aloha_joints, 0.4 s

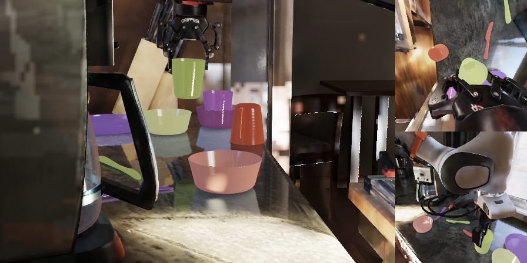R joints -22 1 -10 -122 0 127 52, 473 -298 164, 4 -2 -100, 100 9 3, 77. Camera 479 1007 271, -2 -98 -19, -100 2 0
[-0.392, 0.012, -0.172, -2.131, -0.002, 2.217, 0.911, 0.87]

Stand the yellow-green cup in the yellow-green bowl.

[-0.444, 0.249, -0.198, -1.830, 0.057, 2.112, 0.761, 0.41]
